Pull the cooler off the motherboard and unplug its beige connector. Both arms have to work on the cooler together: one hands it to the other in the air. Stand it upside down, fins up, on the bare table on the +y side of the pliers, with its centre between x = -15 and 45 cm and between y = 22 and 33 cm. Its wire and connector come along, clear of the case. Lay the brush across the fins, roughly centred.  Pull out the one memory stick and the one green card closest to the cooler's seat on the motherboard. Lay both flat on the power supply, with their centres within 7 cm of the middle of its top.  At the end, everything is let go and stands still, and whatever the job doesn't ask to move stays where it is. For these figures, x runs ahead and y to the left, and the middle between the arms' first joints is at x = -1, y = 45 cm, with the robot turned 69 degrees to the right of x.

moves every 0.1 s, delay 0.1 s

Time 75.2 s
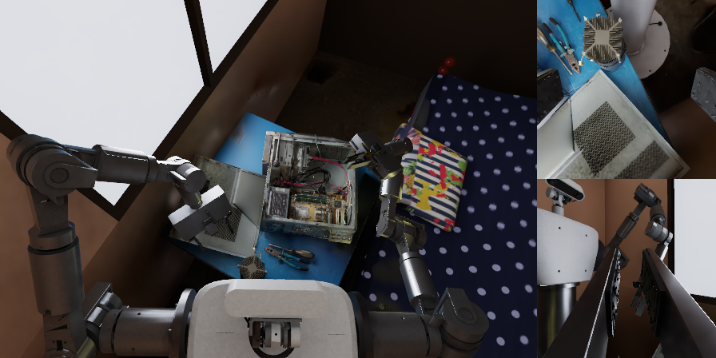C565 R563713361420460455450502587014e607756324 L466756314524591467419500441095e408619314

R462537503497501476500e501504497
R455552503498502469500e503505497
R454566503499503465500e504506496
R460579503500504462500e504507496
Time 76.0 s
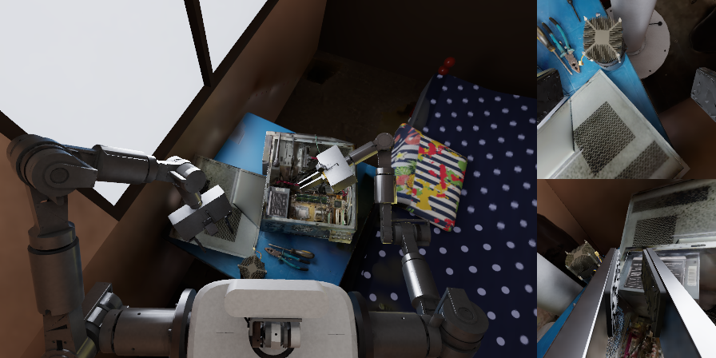C565 R535771365419549467486538591014e609761321 L466756314524591467419500441095e408619314

R521584513513505463500e507507495
R527574515515503467500e507506495
R530559517515502472500e507506495
R530546517515501475500e506505496
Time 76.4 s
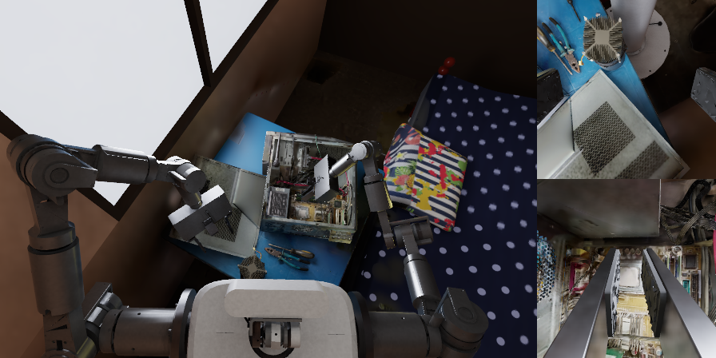C565 R544806371455588486509520598014e612764319 L466756314524591467419500441095e408619314

R526533516513500480500e505504497
R519521512509500487500e504502498
R510511507506500493500e503502498
R504504502502500497500e501501499
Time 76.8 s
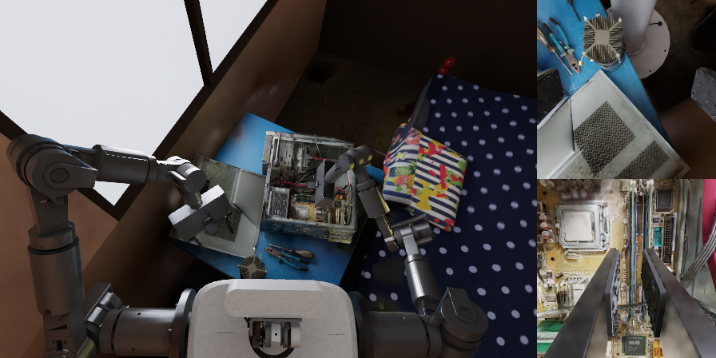C565 R553818376479598501512501599014e614766317 L466756314524591467419500441095e408619314

hold
hold
hold
hold
R500502500500500497494
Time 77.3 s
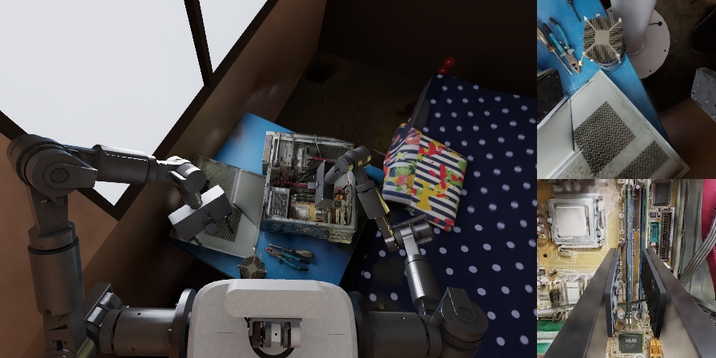C565 R554819377481598503512500599014e614766317 L466756314524591467419500441095e408619314

R499503499500500494494
R499503498499500494500
R499502498499500495500
R499502499500500495500
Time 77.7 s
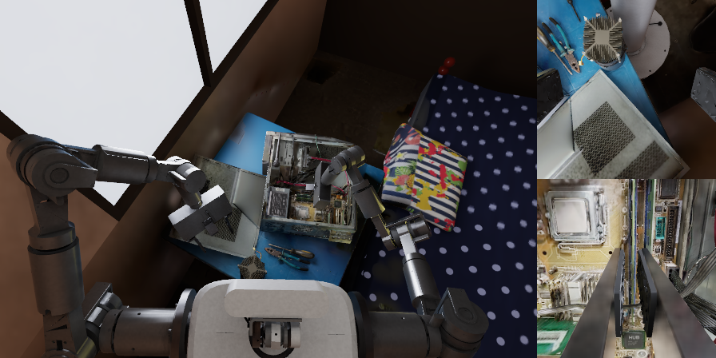C565 R554821376488599501512500599008e611765318 L466756314524591467419500441095e408619314

R500502499500500496500
R500502499500500496500e487501499
R499502500500500496500e485501499
R499503499499500496500
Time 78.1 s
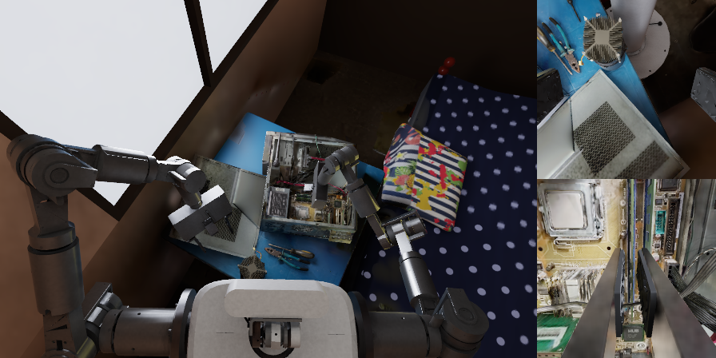C565 R554821376495600502513499599008e607764319 L466756314524591467419500441095e408619314

R500502500499500495500
hold
R499501500
R499502500
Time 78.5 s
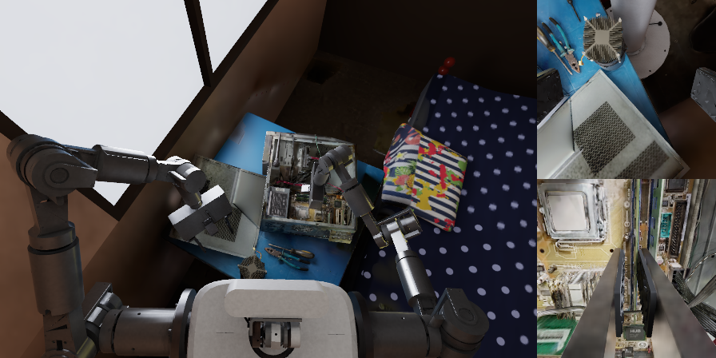C565 R553822375500600500512500599008e604764320 L466756314524591467419500441095e408619314

R500502500e494504495
R500502500e493505495
R499503499
R500502500
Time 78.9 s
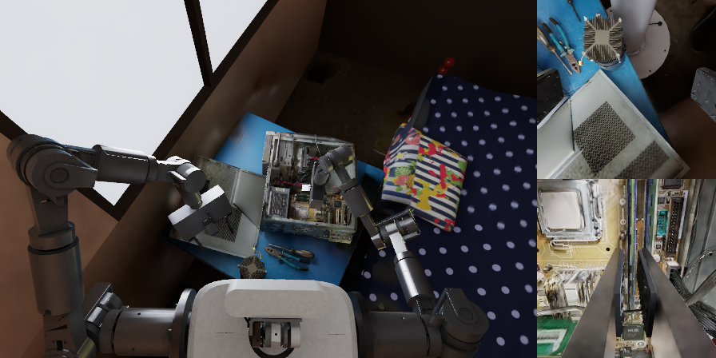C565 R554823376500600501513499599008e602764319 L466756314524591467419500441095e408619314

hold
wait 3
R500502500
R500503500
R500504500
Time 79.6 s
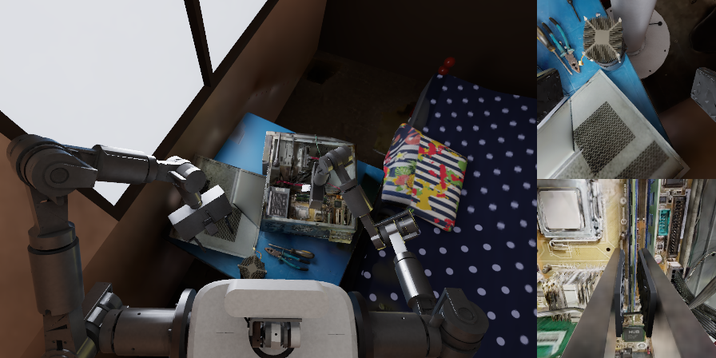C565 R554824376500600501513499599008e602765319 L466756314524591467419500441095e408619314

R500504500
R500504500
R500504500
R500506500
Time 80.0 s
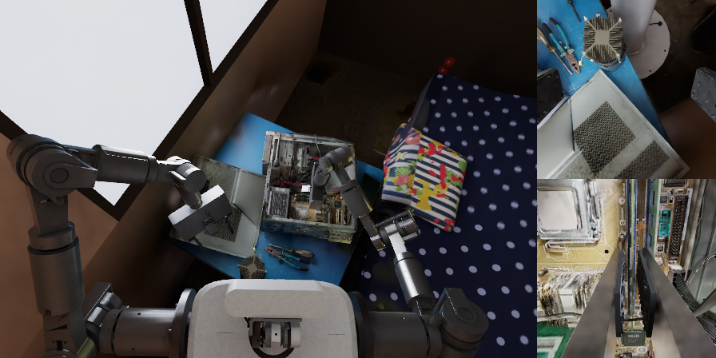C565 R554825376500600501513499599008e602765318 L466756314524591467419500441095e408619314

R500508500e494505494
R500505500e494505495
hold
R500500499500500500492
